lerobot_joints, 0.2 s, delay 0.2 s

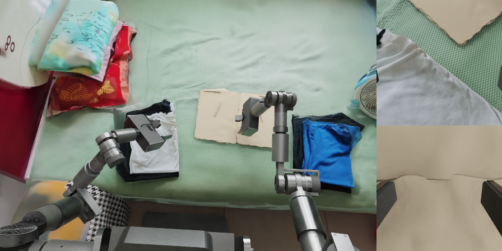R joints 149 -86 -94 -52 18 106 -80, 598 -250 50, 7 21 -97, 99 -9 5, 59. L joints -111 -90 138 -125 -12 92 -10, 500 98 180, 47 -53 -70, -75 -66 0, 80. Camera 42 -40 1194, 43 3 -90, 6 -100 -1
{"right_j1.pos": 149.2, "right_j2.pos": -86.2, "right_j3.pos": -94.0, "right_j4.pos": -52.1, "right_j5.pos": 18.2, "right_j6.pos": 106.5, "right_j7.pos": -80.2, "right_grip.pos": 74, "left_j1.pos": -111.0, "left_j2.pos": -90.4, "left_j3.pos": 138.4, "left_j4.pos": -124.6, "left_j5.pos": -12.3, "left_j6.pos": 92.4, "left_j7.pos": -10.0, "left_grip.pos": 100}

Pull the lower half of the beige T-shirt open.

{"right_j1.pos": 147.4, "right_j2.pos": -86.7, "right_j3.pos": -94.5, "right_j4.pos": -53.2, "right_j5.pos": 17.8, "right_j6.pos": 105.3, "right_j7.pos": -79.2, "right_grip.pos": 75, "left_j1.pos": -111.0, "left_j2.pos": -90.4, "left_j3.pos": 138.4, "left_j4.pos": -124.6, "left_j5.pos": -12.3, "left_j6.pos": 92.4, "left_j7.pos": -10.0, "left_grip.pos": 100}
